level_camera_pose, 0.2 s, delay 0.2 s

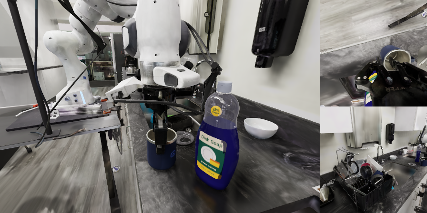R 1 229 335, 1 100 0, -1 0 100, 40. Camera 464, 0 33 94, 100 0 0
R500557334501600500499500600040

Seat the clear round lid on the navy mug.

R505543342502600501517499599040
